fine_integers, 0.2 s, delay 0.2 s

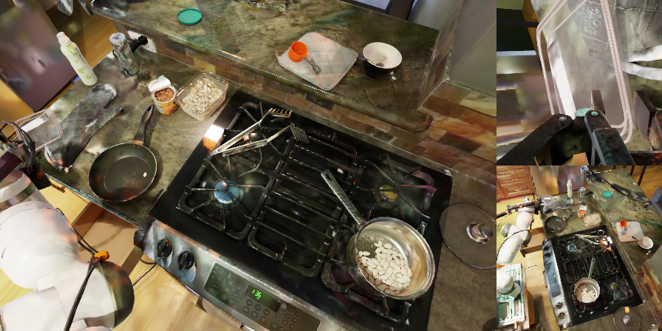R 379 848 233, 68 54 -49, -32 -39 -86, 29. Camera 319 41 987, 42 21 -88, 49 -87 3
37906,84789,23262,-19788,8272,-5962,2890

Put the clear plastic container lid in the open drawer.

39493,86413,21250,-19847,8363,-5983,2874
